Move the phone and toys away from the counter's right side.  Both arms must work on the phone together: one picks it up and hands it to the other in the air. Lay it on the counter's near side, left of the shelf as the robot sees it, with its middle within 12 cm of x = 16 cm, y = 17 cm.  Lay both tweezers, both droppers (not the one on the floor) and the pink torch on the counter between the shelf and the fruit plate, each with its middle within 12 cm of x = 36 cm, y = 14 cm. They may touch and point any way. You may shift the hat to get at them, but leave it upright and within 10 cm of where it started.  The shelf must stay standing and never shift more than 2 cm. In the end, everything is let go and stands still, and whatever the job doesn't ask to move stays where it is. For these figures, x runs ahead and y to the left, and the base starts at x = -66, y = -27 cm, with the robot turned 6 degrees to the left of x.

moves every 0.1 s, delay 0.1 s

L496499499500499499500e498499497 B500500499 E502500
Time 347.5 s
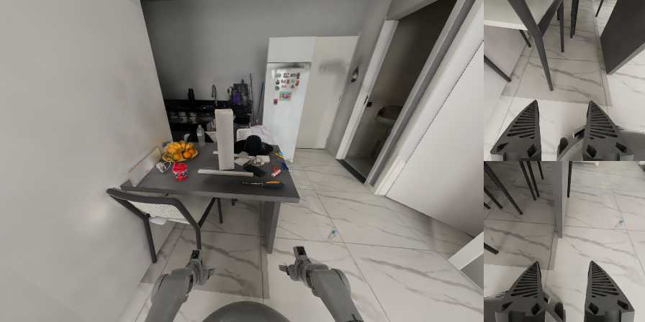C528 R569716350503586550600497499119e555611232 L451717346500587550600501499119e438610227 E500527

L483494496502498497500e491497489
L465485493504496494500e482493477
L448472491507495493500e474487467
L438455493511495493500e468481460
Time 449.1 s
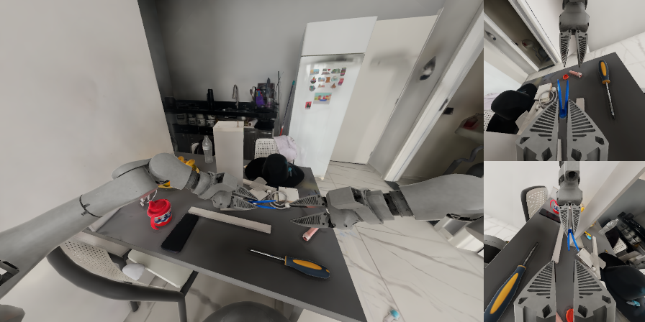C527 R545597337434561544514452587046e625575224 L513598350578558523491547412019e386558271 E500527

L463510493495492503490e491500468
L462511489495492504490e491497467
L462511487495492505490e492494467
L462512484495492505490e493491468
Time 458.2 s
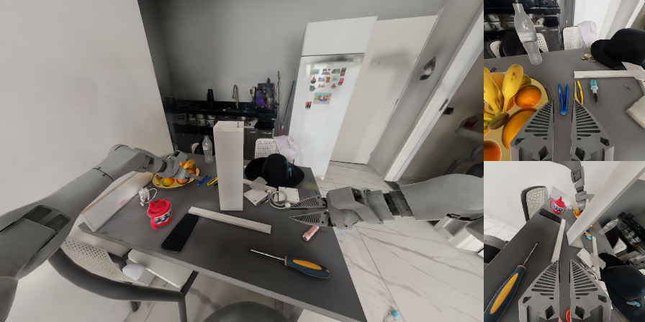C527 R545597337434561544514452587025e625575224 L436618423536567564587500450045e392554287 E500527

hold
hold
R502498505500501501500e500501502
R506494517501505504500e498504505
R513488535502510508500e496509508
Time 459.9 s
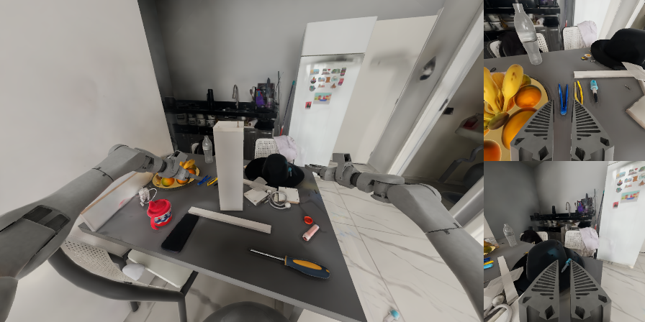C527 R594597421473531591596509525026e607593265 L436618423536567564587500450045e392554287 E500527

R496530549485513509500e477484560
R487525540484510506500e477478557
R483519532485508502500e478474554
R482511525486506499500e480471548
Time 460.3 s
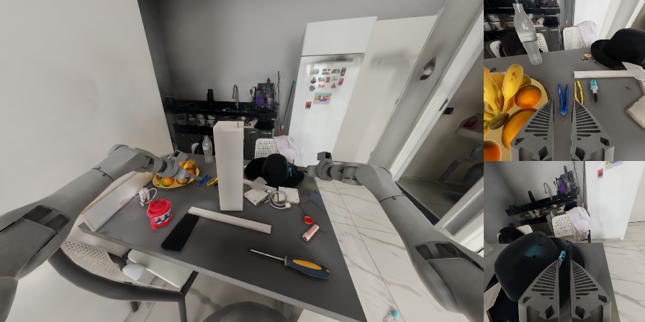C527 R591614440486552584597524502026e597586289 L436618423536567564587500450045e392554287 E500527

R484505517487504497500e482470542
R488499512489503496500e484470536
R490496508491503495500e486473529
R493495505493502495500e489477523
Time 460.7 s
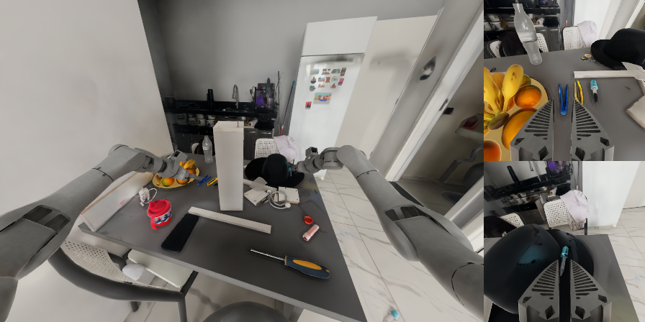C527 R586617444492565576598519494026e591577301 L436618423536567564587500450045e392554287 E500527

R496494504495501496500e492481517
R499495502497500498500e495487511
R500497501e498493505
hold
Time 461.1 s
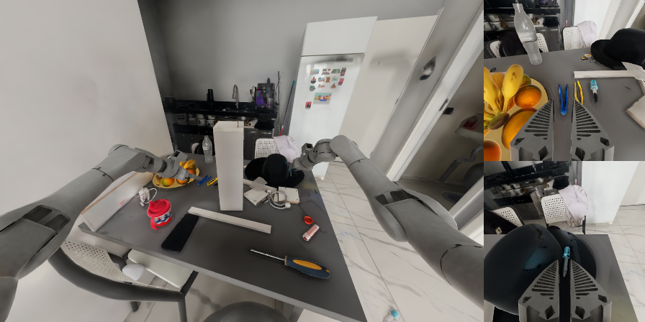C527 R584616445496569572599515491026e588571307 L436618423536567564587500450045e392554287 E500527

R502500500
hold
hold
R501502500
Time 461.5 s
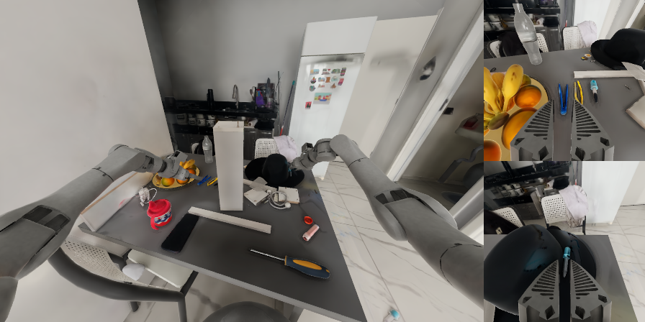C527 R584615445496569572599515492026e588571307 L436618423536567564587500450045e392554287 E500527

hold
hold
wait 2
R500504502500501499500
R500508504
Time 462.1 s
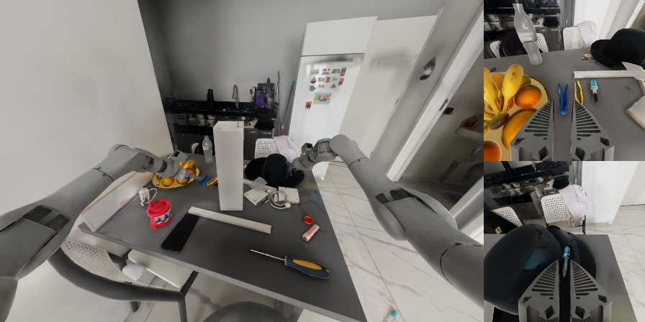C527 R584616445496570572599514491026e588571307 L436618423536567564587500450045e392554287 E500527

R499508506
R499506507500501501500
R499505506
R499504506501502500500
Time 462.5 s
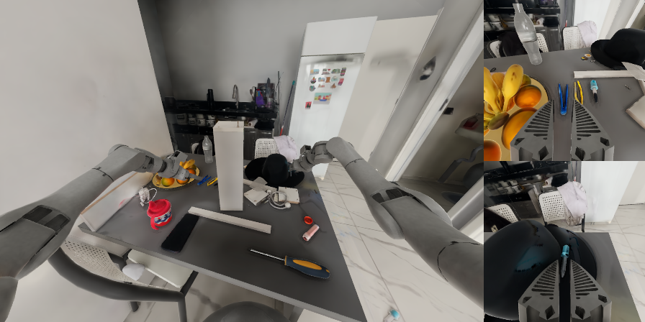C527 R584620446497570571599514490026e586571308 L436618423536567564587500450045e392554287 E500527

R499504505
R499506504
R499507503
R499505503
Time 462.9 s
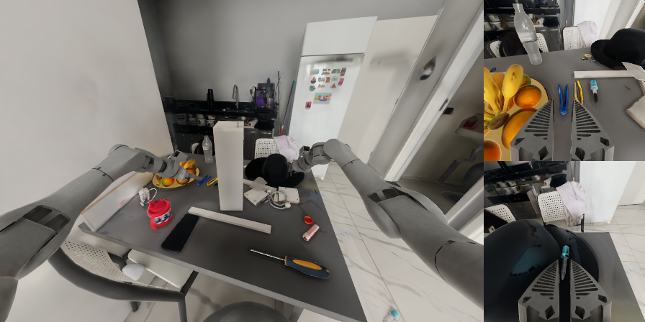C527 R584621447499570571599513489026e585571308 L436618423536567564587500450045e392554287 E500527

R499503504
R499502504
R499501504500501500500
R499501504
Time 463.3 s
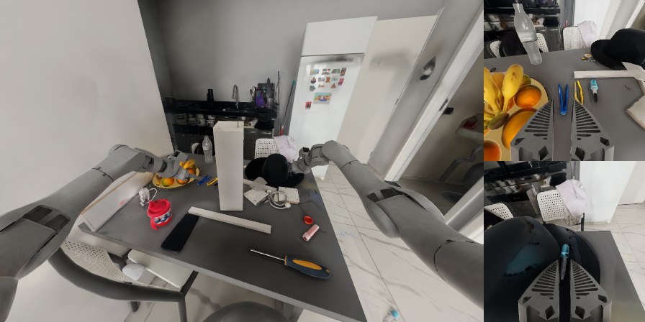C527 R584623448499570571598513489026e584571309 L436618423536567564587500450045e392554287 E500527

R499501504
R499501503
R499501503
R499501503
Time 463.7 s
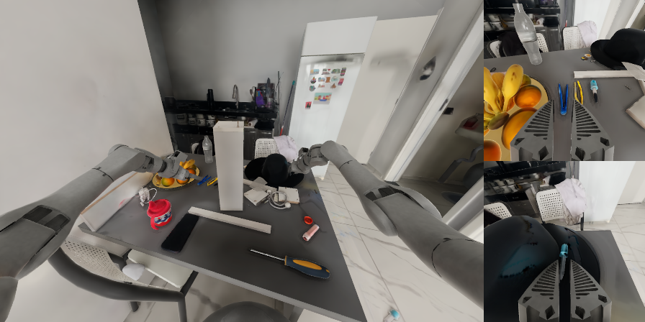C527 R584624449499571571598513488026e584570309 L436618423536567564587500450045e392554287 E500527

R499501503
R499501504501501501500
R499501504
R499502503
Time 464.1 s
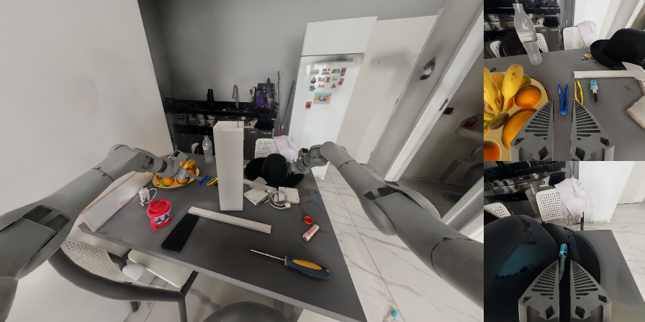C527 R584625449499570571598513488026e583570310 L436618423536567564587500450045e392554287 E500527

R499502503
R498501502
R498499502
R499499502
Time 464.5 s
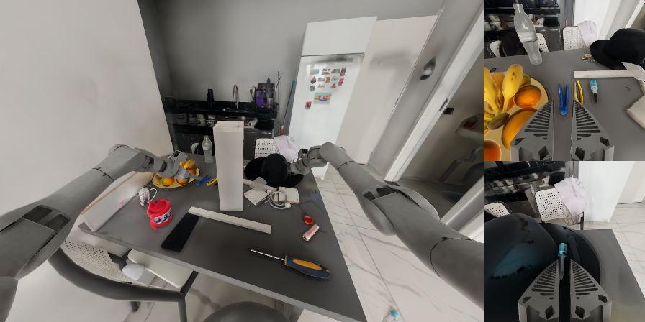C527 R584626450499570571598514487026e583570310 L436618423536567564587500450045e392554287 E500527

R499499502
R499499502
hold
hold
R500500500500501500475
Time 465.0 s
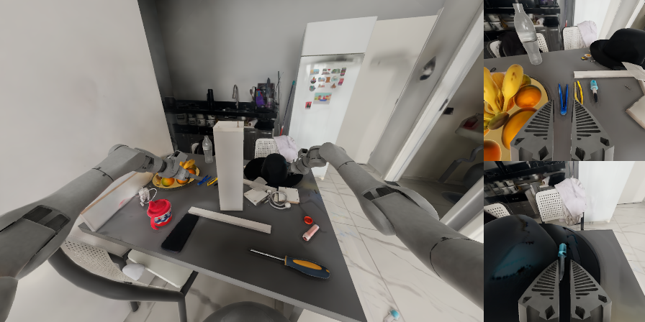C527 R584626450499570571598514487026e583570310 L436618423536567564587500450045e392554287 E500527

R500500500500501500475
R499500500500500500490
R500500500500500500491
R500500500500500500491
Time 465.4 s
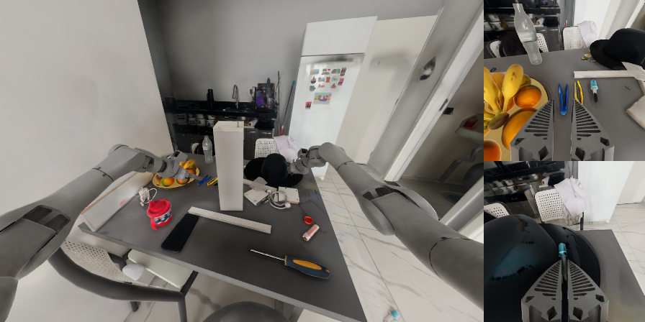C527 R584626450500570571598513487011e582570310 L436618423536567564587500450045e392554287 E500527

R500494500
R500488500
R500485500
R500483500
R500483500
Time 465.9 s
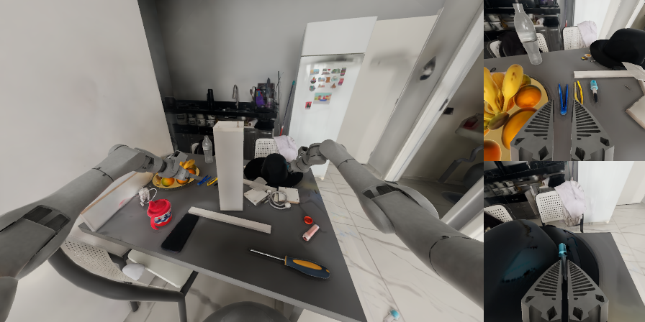C527 R584622450500570572598513487011e582569310 L436618423536567564587500450045e392554287 E500527

R500484500
R500486500
R500491500
R500496499
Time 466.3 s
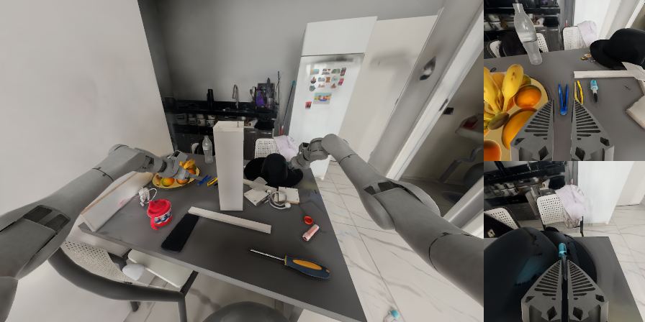C527 R584617450500570572598513487011e583567311 L436618423536567564587500450045e392554287 E500527

hold
hold
hold
hold
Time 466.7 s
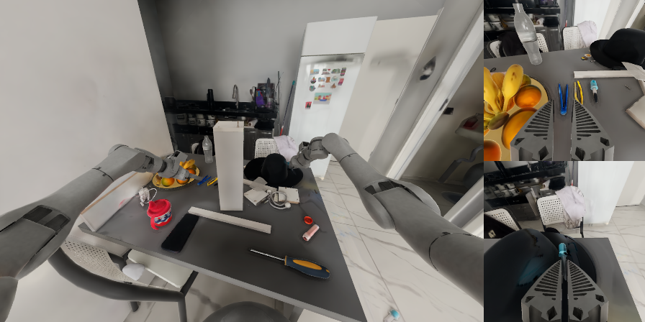C527 R584616450500570572598513487011e583567311 L436618423536567564587500450045e392554287 E500527

hold
hold
hold
R500501500e501501500
R500502499502499502491e504507495
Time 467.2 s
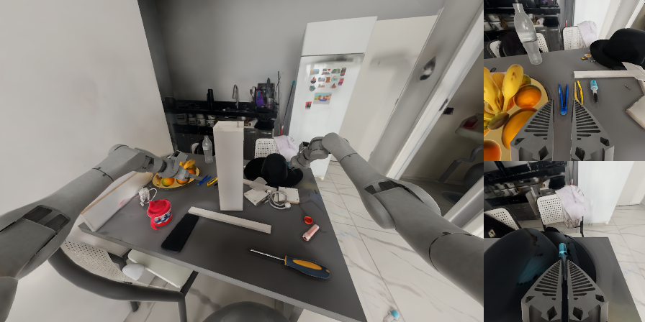C527 R584616450500570571598513487011e583567311 L436618423536567564587500450045e392554287 E500527

R502504498504497504491e509515489
R505509494506496504491e514524481
R509509490508496504491e519530473
R511507483510494504491e523533465
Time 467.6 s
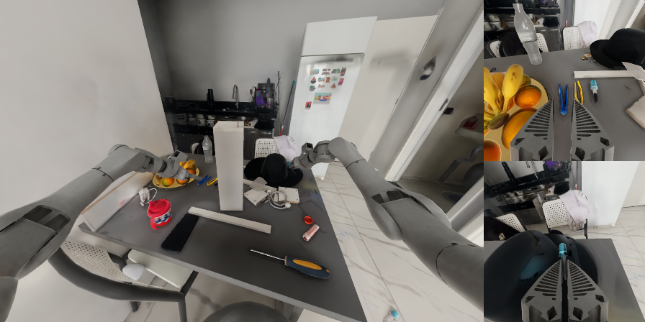C527 R584615449492564576598520493011e587573306 L436618423536567564587500450045e392554287 E500527

R515502476511492502491e527534457
R514498467512490499491e529532451
R510491458512488497491e530529445
R501487448512484494491e531523440
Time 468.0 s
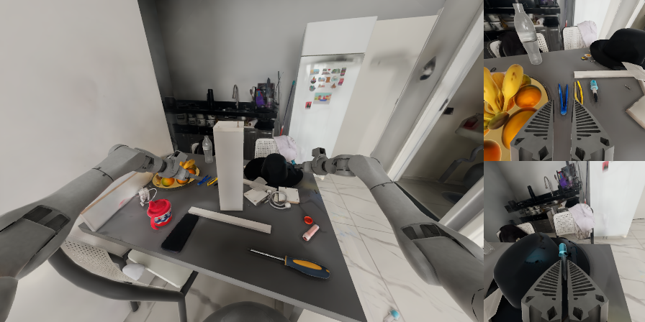C527 R588609440480549585597523509011e598584290 L436618423536567564587500450045e392554287 E500527

R489485438511481490491e531516437
R474486429509478487491e530509437
R458490421507475485491e529501438
R445497414505472483491e528494441
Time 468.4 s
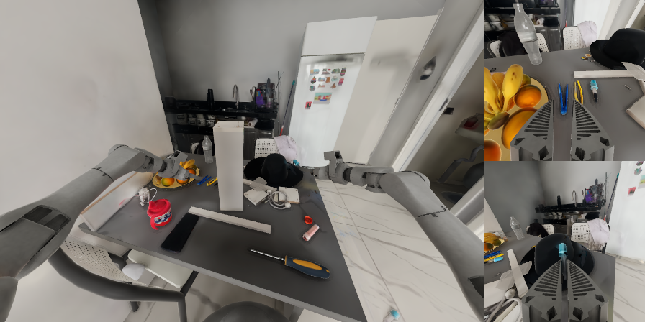C527 R582598416462538584592506539011e610589267 L436618423536567564587500450045e392554287 E500527

R436506407503470482491e526488446
R432514403500469482491e523483452
R433522401497469482491e520480460
R440525403496471484491e517479467
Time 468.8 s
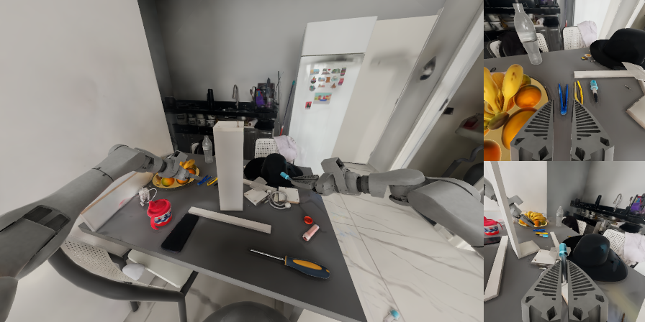C527 R558596380440546566567484572011e620585247 L436618423536567564587500450045e392554287 E500527

R450525411496474486491e514481473
R461524423496478489491e510484480
R473518441496483492491e507487486
R485513463497489495491e504492492
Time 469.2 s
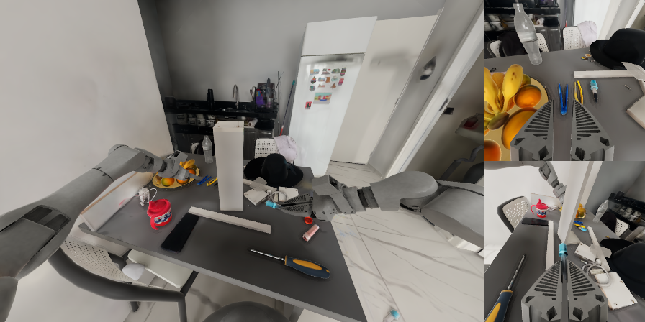C527 R538605344431561539533478592011e625578238 L436618423536567564587500450045e392554287 E500527

R495506485499495497491e502497496
R499502496
hold
hold
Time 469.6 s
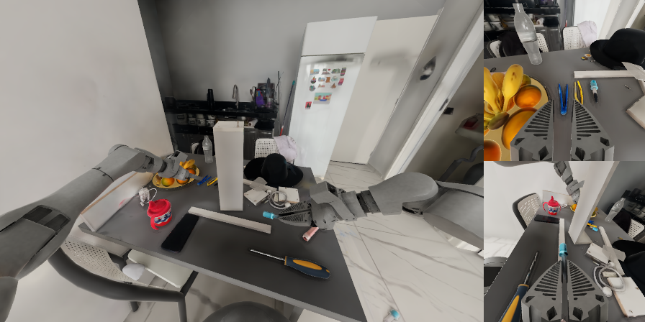C527 R537606340431563536529479593011e626576237 L436618423536567564587500450045e392554287 E500527

hold
L502500496e499501498
L507500485500503499500e495504490
L513500468500507498500e490507479
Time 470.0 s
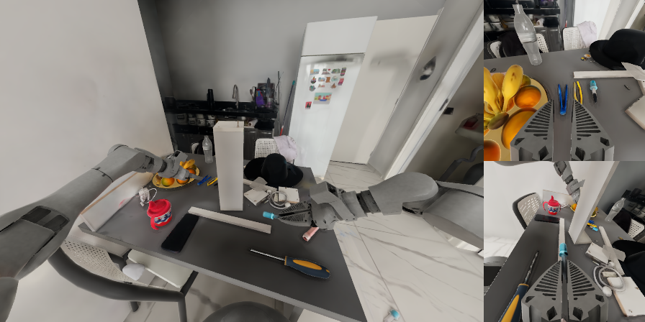C527 R537606340431563536528478593011e626576237 L438617421538567564586500449045e391555284 E500527

L519502451499511499500e486508468
L524503435498514500500e484505461
L528504422498517502500e483501455
L534507411497519505500e484495454
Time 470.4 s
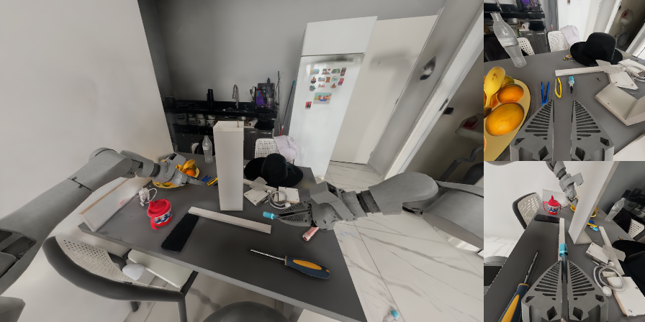C527 R537606340431564536528478593011e626576237 L446613403549565558577499436045e386556273 E500527

L540511402495521507500e486488456
L543514397494523508500e489483462
L541516399493523508500e491481468
L536517408493521507500e494481476
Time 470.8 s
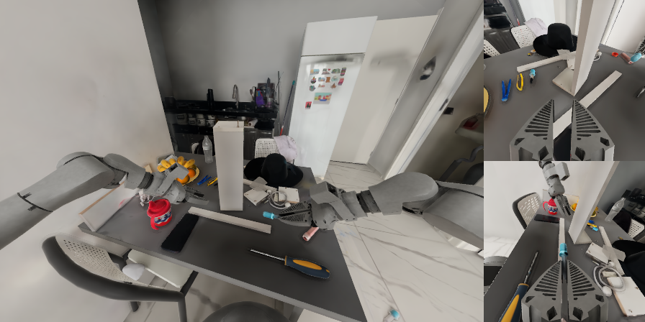C527 R537606340431564536528478593010e626576237 L463613361557573537552503415045e381551256 E500527

L527514426494517506500e496484484
L517511451495511504500e498490491
L507506479498504502500e499496497
L502502494
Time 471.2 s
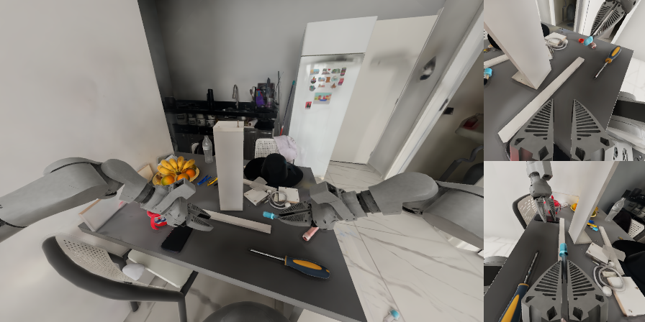C527 R537606340431564536528478593010e626576237 L470616342558578524538501407045e379546251 E500527

L501502498
hold
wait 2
L502499500500501499500e500500501
L509497503501503499500e501503505
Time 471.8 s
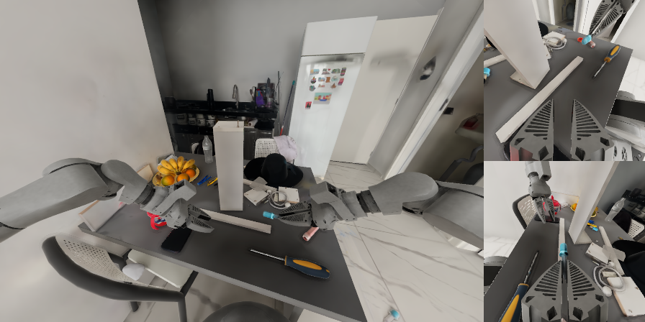C527 R537606340431564536528478593010e626576237 L471617341558578524537501407045e379546251 E500527

L519494507503505498500e502506511
L526484515508507496500e503508515
L535479517510510495500e504509518
L542478515510512496500e505509526
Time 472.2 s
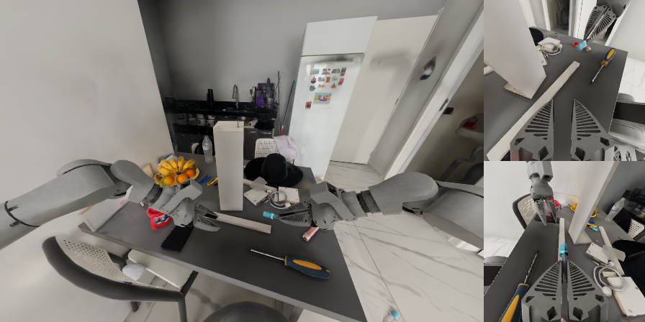C527 R537606340431564536528478593010e626576237 L481616342564574521528503404045e381549257 E500527

L547471516512514496500e507506531
L551466513514516496500e508503534
L551466509514517497500e509499535
L549467504514518498500e510495537
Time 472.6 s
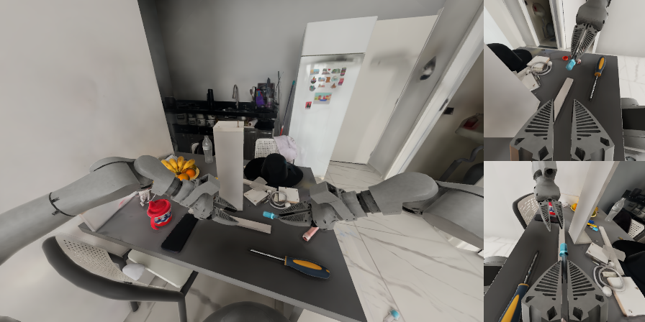C527 R537606340431564536528478593010e626576237 L498609344570569517511514402045e383551267 E500527

L546468501514518499500e511490536
L540472497513517500500e511488533
L533475496512515501500e510486529
L526481495510513502500e509486524
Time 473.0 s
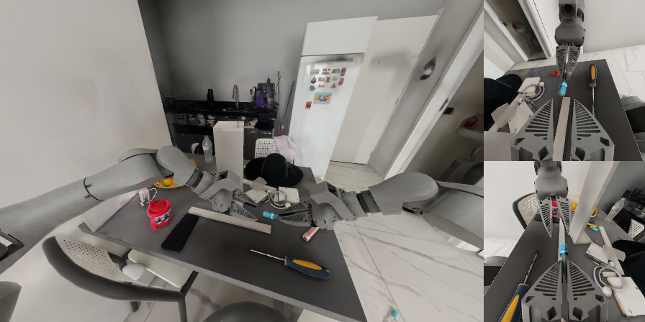C527 R537606340431564536528478593010e626576237 L516602342574567510488528405045e387548280 E500527

L519485497508510501500e507488518
L511489499505506501500e504492511
L504494502503502501500e502496505
L501497502
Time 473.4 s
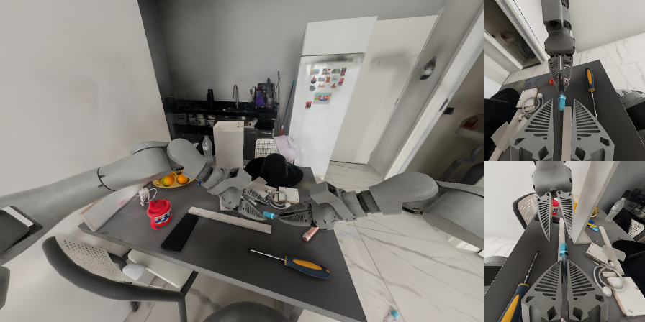C527 R537606340431564536528478593010e626576237 L522598339574567506476534409045e389544286 E500527

hold
L500499502
L499499502
L499500502
hold
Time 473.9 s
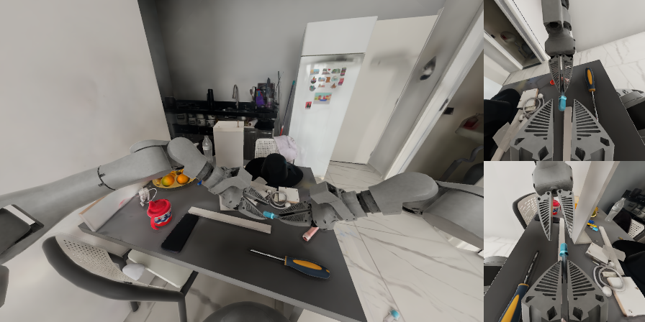C527 R537606340431564536528478593010e626576237 L522597340574567507476535409045e390544287 E500527

hold
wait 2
L506508503e504506505
L518523507e513516514
L523526506e515519517
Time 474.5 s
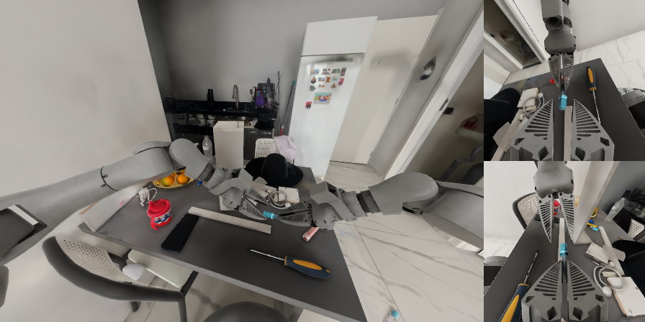C527 R537606340431564536528478593010e626576237 L525602341573568507476536410045e391546288 E500527

L515513502e509511509
L505503500
hold
hold
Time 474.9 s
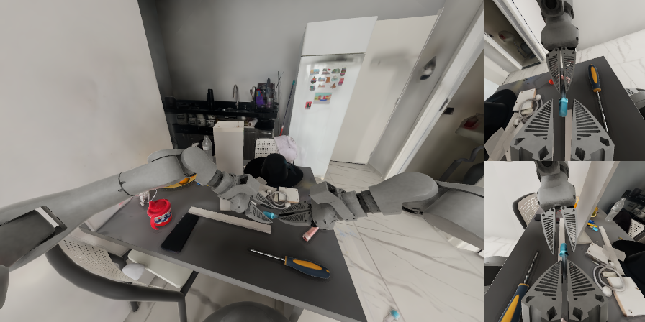C527 R537606340431564536528478593010e626576237 L528605342573568507475535410045e394549291 E500527

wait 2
L501501501500501500460
L501500501500501500460
L501499499500501499474
L500499499500500499481
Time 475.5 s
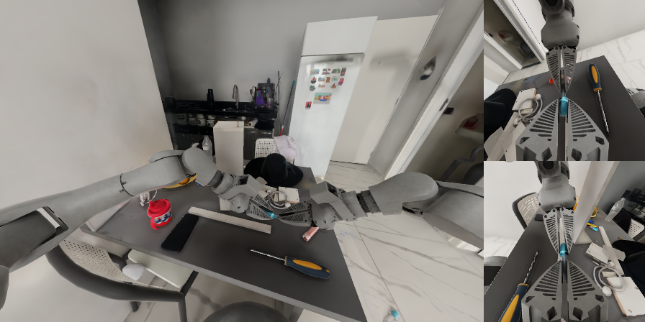C527 R537606341431564536528478593010e626576237 L528605342573568506476535410020e394549292 E500527

L500499499500500500481
L501499499500500500481
hold
hold
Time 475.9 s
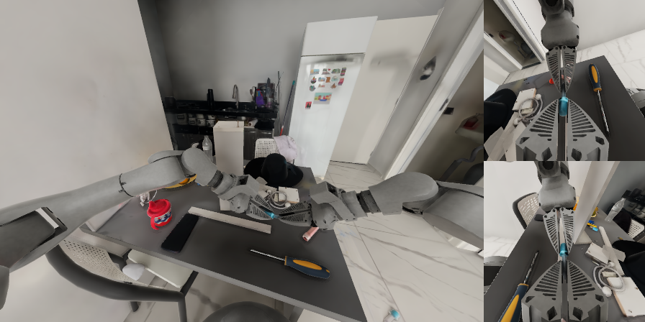C527 R537606340431563536528478593010e626576237 L528605342573568507476535410020e394549291 E500527

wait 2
R500500500500501500518
R501500499500501500518
R504495498500500501516
R508491497
R509489496
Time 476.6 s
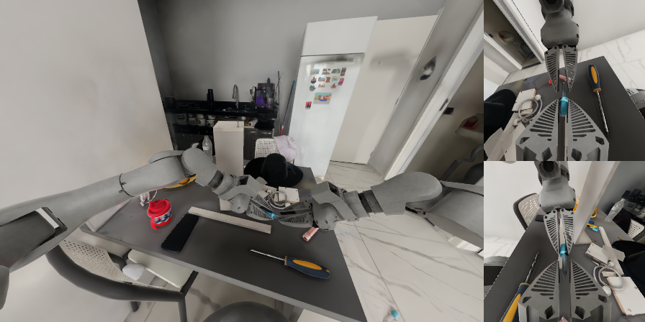C527 R538605340431563536528478593026e626576236 L529605342574567506475535410020e394549291 E500527

R509490495
R508491495
R508490494
R507491495
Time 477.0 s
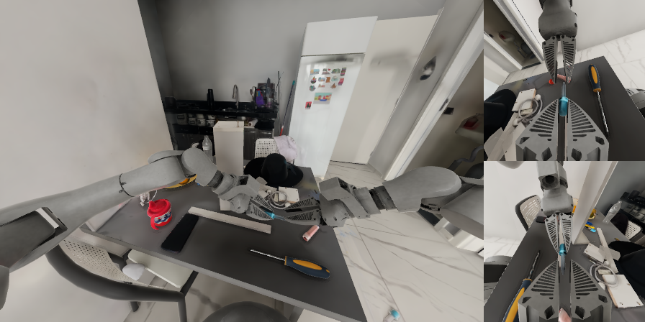C527 R542600338431563536528478593027e626576235 L529605342574567506476535410020e394549291 E500527

R503496496
R501499498e503495497
Re503495498
hold
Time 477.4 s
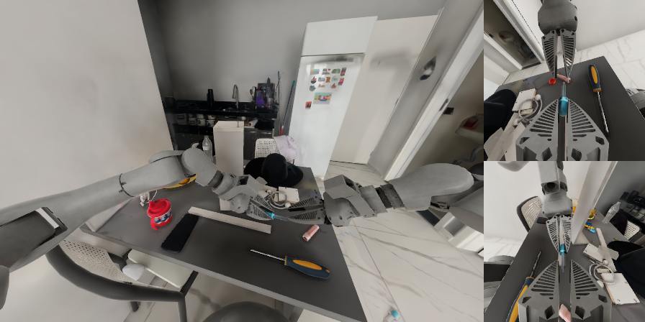C527 R543598337431563536528478593027e626575234 L529605342574567506476535410020e394549291 E500527

hold
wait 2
L498500501e499501499
L494499504499498500490e498502496
L487500506498496500490e495505491
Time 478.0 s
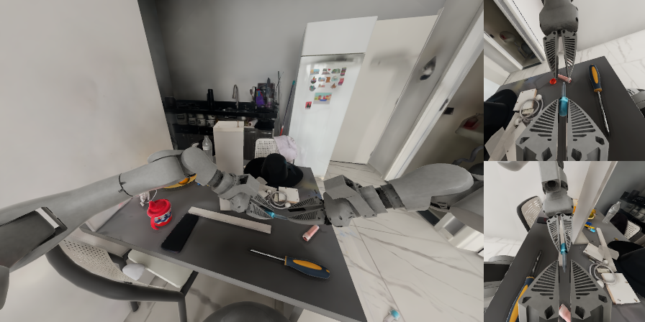C527 R543598337431563536528478593027e627575234 L528604343574567507476536410020e394550291 E500527

L479503506497493501490e492507485
L472506506497491501490e490508480
L466508505496490502490e488508476
L459511504495489503490e488508473
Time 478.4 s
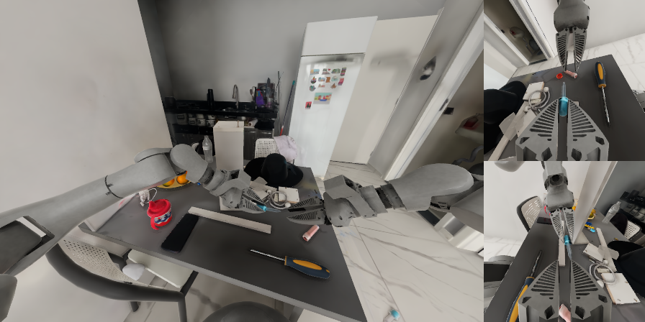C527 R543598337431563536528478593027e627575234 L520602348573567515486535407020e390552285 E500527

L454511503494488503490e487506470
L449514500494487504490e487504467
L445516496494486506490e487501465
L444517491493487507490e488498465
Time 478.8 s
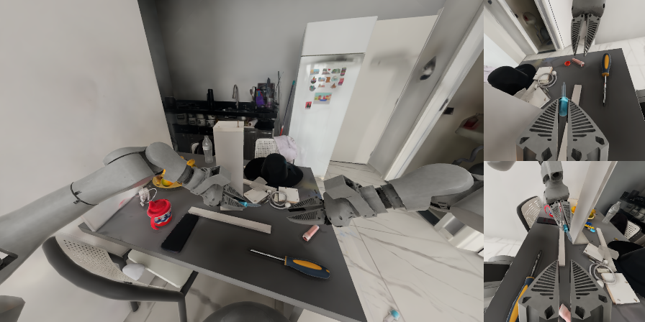C527 R543598337431563536528478593027e627575234 L500602352566570525502532405020e385553273 E500527

L443516488494487507490e489495466
L444514487495487508490e490492466
L447516481494488509490e492489469
L451512481494489508490e494487473
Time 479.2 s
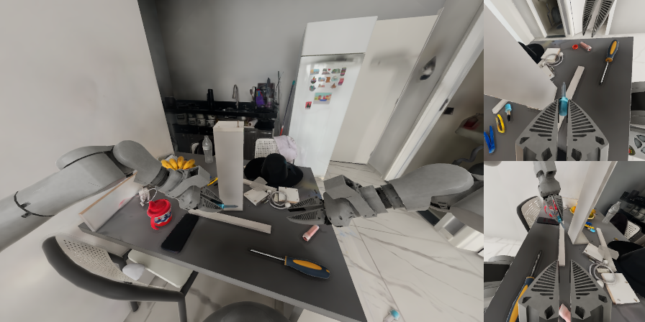C527 R543598337431563536528478593027e627575234 L478603350554577533518528406020e381550259 E500527

L456510480495491508490e495486476
L462509480495492508490e496485479
L468508481495493507490e497485484
L473504483496494506490e498487486
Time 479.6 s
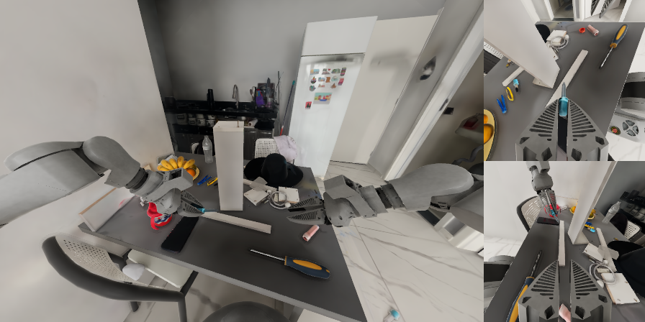C527 R543598337431563536528478593027e627575234 L459603345539584537529527408020e379544249 E500527

L480504483497496505490e499489489
L487505486497497504490e499492493
L493506490497499503490e500495497
L497503495e500497499
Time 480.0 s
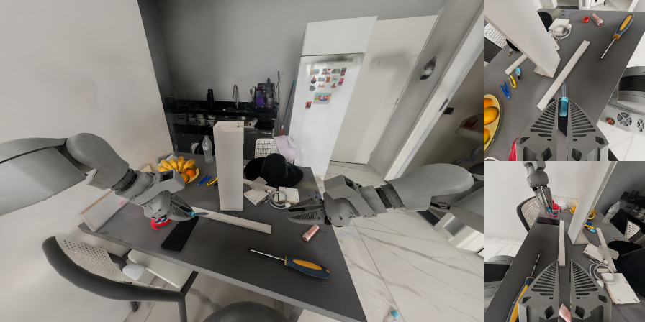C527 R543598337431563536528478593027e627575234 L454604341534587537532526409020e379541246 E500527

L498501498
L499501499
L499502499
L499502499
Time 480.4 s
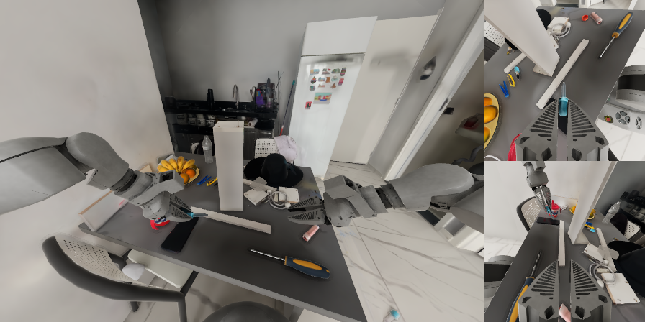C527 R543598337431563536528478593027e627575234 L453604340533587536531526409020e379541246 E500527

hold
L499501504500499499490e500503500
L497501517500496495490e500507503
L494500536501492491490e501512508
L492500551502488487490e502516513
L489499563503486485490e503519517
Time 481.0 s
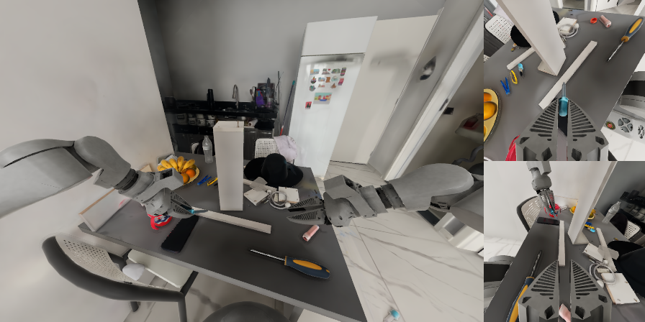C527 R543598337431563536528478593027e627575234 L451606348537585538541522411020e379544248 E500527

L486503571503484483490e504520522
L485506576503483483490e506519526
L484509574502483485490e508517530
L484510571502484486490e509514532
